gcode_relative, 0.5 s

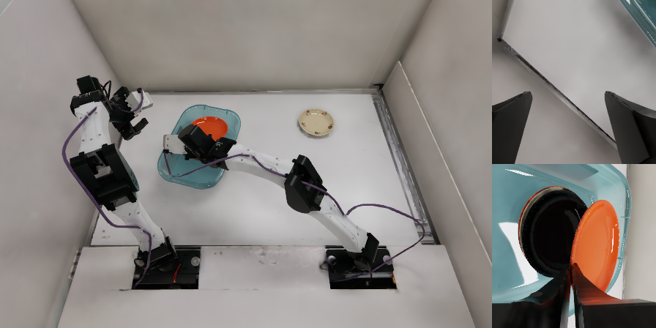R 384 211 125, 65 45 -62, 72 -9 69, 4. L 442 451 184, 59 -28 -76, -75 -54 -39, 85. Camera -167 45 906, 51 1 -86, 0 -100 -1

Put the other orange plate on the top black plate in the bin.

T1 G91 G1 X-1.9 Y6.6 Z-14.1 A0.1 B-0.2 C0.0 S0.0
T2 G91 G1 X0.0 Y0.0 Z0.0 A0.0 B0.0 C0.0 S86.4
